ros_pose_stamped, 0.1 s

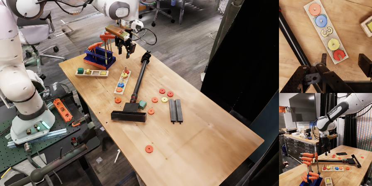R 548 14 178, -21 -5 -98, -27 96 1, 52. Camera 82 -814 862, 39 56 -73, 82 -57 0
pose: {position: {x: 0.5476, y: 0.0140, z: 0.1782}, orientation: {x: 0.136, y: -0.985, z: 0.008, w: 0.106}}
gripper: {position: 0.0521}

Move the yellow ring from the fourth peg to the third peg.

pose: {position: {x: 0.5512, y: 0.0104, z: 0.1296}, orientation: {x: 0.145, y: -0.984, z: 0.017, w: 0.104}}
